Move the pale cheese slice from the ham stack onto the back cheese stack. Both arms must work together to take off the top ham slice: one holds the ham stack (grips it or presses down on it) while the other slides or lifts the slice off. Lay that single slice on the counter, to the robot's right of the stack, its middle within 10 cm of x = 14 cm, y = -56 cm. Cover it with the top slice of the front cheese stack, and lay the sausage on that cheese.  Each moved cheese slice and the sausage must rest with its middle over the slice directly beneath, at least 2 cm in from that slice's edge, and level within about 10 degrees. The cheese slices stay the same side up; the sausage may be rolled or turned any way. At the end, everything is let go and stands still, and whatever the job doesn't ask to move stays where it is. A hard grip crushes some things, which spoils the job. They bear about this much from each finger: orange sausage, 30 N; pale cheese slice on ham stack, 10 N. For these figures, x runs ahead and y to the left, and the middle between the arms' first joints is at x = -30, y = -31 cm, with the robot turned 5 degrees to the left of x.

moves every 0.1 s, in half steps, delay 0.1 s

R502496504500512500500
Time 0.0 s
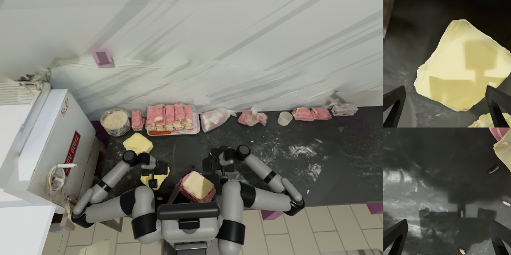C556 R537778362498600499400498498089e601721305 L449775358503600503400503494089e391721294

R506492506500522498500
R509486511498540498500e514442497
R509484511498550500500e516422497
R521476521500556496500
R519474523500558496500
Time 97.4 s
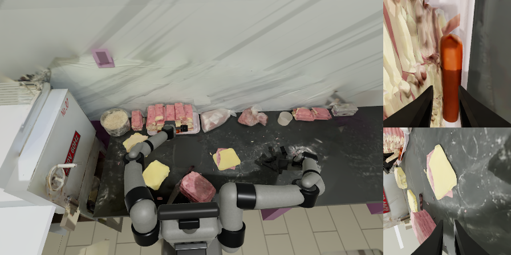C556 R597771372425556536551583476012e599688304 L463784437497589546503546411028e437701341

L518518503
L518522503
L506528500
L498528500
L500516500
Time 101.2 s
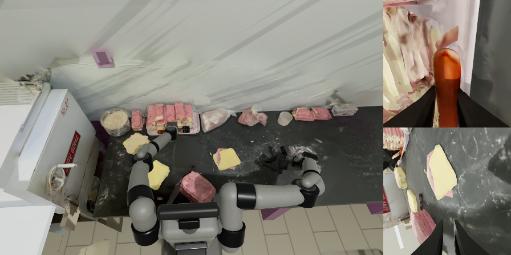C556 R597771372425556536551583476012e599688304 L466792440494589546502546411023e445707343

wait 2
L498498498
L498496498500500498500
L500494498502500498500
L500492498502500498500
L502490500502500498500
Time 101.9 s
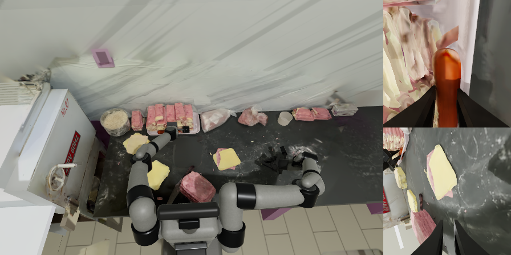C556 R597771372425556536551583476012e599688304 L466791440496588546503547412022e443707343

L502490500502500496500
L502488502
L502486502504500498500
L504484502
L504484502504500498500
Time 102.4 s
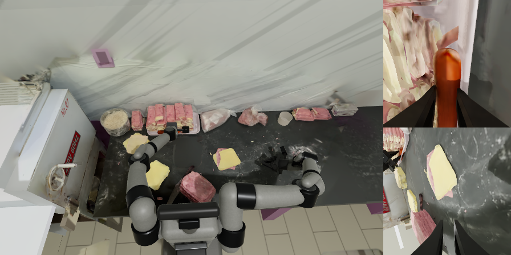C556 R597771372425556536551583476012e599688304 L466791439497588548504548412022e441707343

L502484504
L502486506
L500488506
L500488506
L500488506
L502488506
L502490504
L500492504
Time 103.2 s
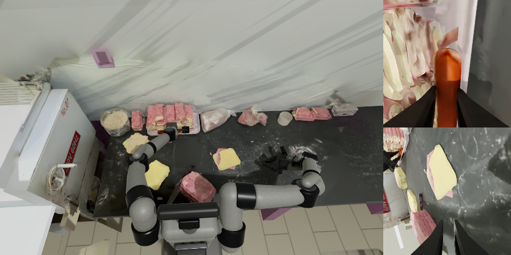C556 R597771372425556536551583476012e599688304 L466790439498588548505548412022e441706342

L498492504
L498494506
L498494506
L498496504
L498498502
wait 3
L506498502
L514498503502500500500
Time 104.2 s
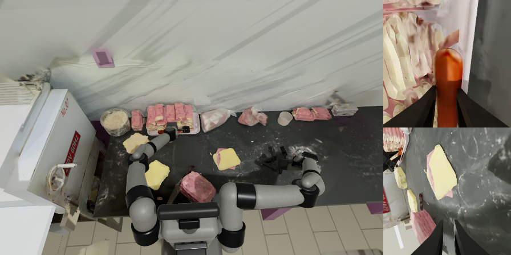C556 R597771372425556536551583476012e599688304 L467790439498588548504548413022e441706342

L522496501504500500500
L524496501
L524498501504500498500
L526498501
L526500501504500498500
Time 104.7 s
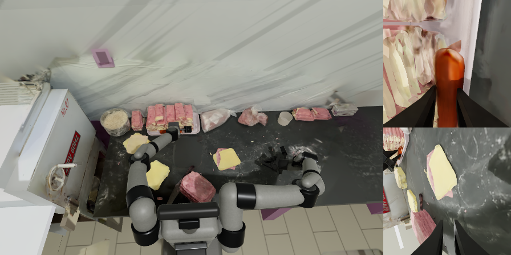C556 R597771372425556536551583476012e599688304 L470789439497587550505550413022e442706343

L528500502
L528498504504502498500
L528498504
L518500503
L508500502
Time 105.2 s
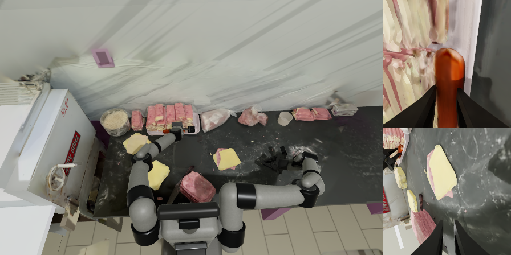C556 R597771372425556536551583476012e599688304 L475788440499586551504551414022e444706343

hold
hold
hold
L510502501
L518502501
L526502501
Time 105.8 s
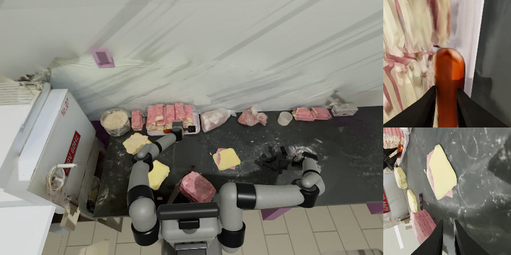C556 R597771372425556536551583476012e599688304 L476788440498586552504552414022e445707343

L528500502
L528498500
L526498499
L524500499
L524502499
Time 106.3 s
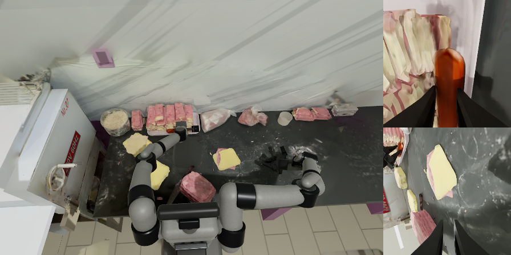C556 R597771372425556536551583476012e599688304 L481788440498585552504552415022e449707344

L526502497
L526502497
L518502499
L508502498
L502504498
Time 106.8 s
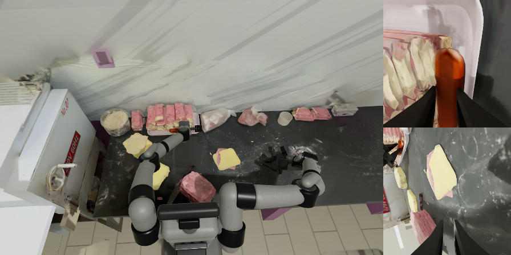C556 R597771372425556536551583476012e599688304 L486787441499585553504553415022e452708345

L502504496
L502504496
L502504496
L500504496
L500504498
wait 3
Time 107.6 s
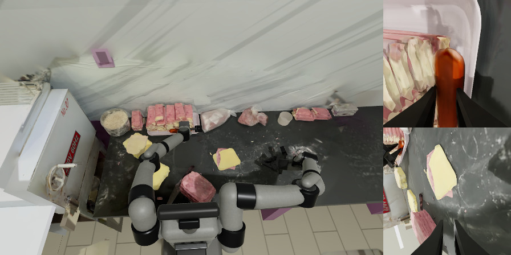C556 R597771372425556536551583476012e599688304 L486788440499585552504552415021e452708345

hold
L502496498
L502492496502500502500
L500492496
L498490498
L494486502
L494484502
